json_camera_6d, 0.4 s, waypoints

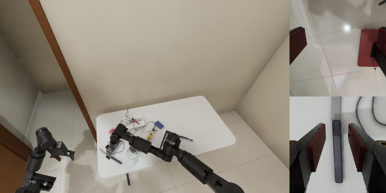R -262 462 1148, -23 59 77, 52 -60 61, 31. L -550 447 1033, -1 71 70, 100 -4 5, 84. Camera 1200, 1 -70 -72
{"right": {"position": [-0.262, 0.462, 1.148], "rotation": [-0.825, -0.540, 0.167, 0.517, -0.600, 0.610], "gripper": 0.031}, "left": {"position": [-0.550, 0.447, 1.033], "rotation": [-0.062, -0.703, 0.708, 0.998, -0.039, 0.049], "gripper": 0.084}}

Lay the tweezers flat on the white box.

{"right": {"position": [-0.216, 0.407, 1.114], "rotation": [-0.713, -0.649, 0.265, 0.671, -0.524, 0.525], "gripper": 0.039}, "left": {"position": [-0.551, 0.447, 1.033], "rotation": [-0.061, -0.704, 0.708, 0.998, -0.038, 0.049], "gripper": 0.085}}
